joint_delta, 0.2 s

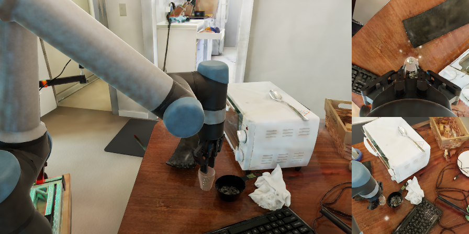R joints -192 -77 118 -131 -90 -131, 509 33 94, 0 0 -100, 87 48 1, 29. Camera 231 -472 542, 30 84 -45, 94 -34 -1

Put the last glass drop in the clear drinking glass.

R420476527453553408503
